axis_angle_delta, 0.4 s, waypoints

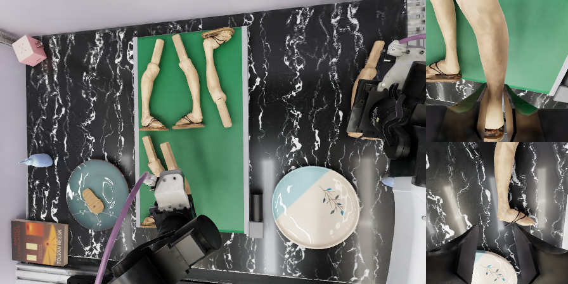R 497 -400 110, 40 -2 -92, -13 -99 -3, 47. L 282 -20 146, 33 14 -94, 15 -99 -9, 20. Camera 453 -198 705, -1 20 -98, -1 -98 -20

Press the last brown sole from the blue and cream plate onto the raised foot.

right position: 0.4 -0.9 -1.8; rotation: -0.27 0.83 0.49 2.2; gripper: 4.6
left position: 0.4 1.0 -3.4; rotation: 0.97 -0.12 -0.22 8.3; gripper: 0.0
